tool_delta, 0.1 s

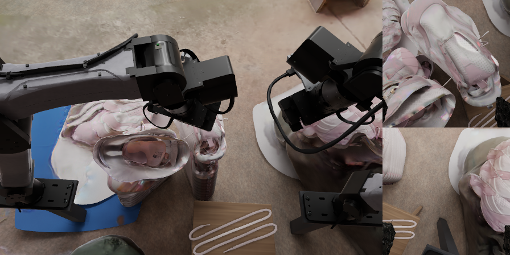R 249 519 316, 2 94 34, 91 -16 39, 93. L -9 536 322, 10 92 38, 94 4 -34, 93. Camera 1085, 0 89 46, 100 0 0

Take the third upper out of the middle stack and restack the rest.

R500500500500500500501 L501517512504505471501
